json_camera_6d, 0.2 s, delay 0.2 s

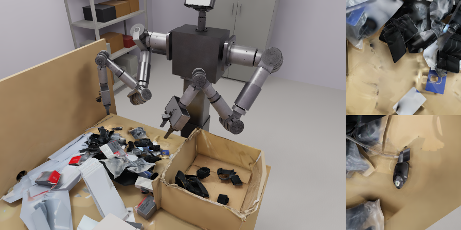R -389 -35 1461, -3 84 54, -32 -52 79, 80. L -41 74 1182, -51 74 43, -26 -61 75, 72. Camera 957, 0 -83 -56
{"right": {"position": [-0.389, -0.035, 1.461], "rotation": [-0.946, 0.148, -0.289, -0.323, -0.519, 0.791], "gripper": 0.080}, "left": {"position": [-0.041, 0.074, 1.182], "rotation": [-0.818, -0.274, -0.506, -0.256, -0.613, 0.747], "gripper": 0.072}}

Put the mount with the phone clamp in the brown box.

{"right": {"position": [-0.390, -0.036, 1.459], "rotation": [-0.946, 0.147, -0.289, -0.323, -0.519, 0.792], "gripper": 0.080}, "left": {"position": [-0.061, 0.112, 1.273], "rotation": [-0.804, -0.436, -0.404, -0.075, -0.600, 0.797], "gripper": 0.072}}
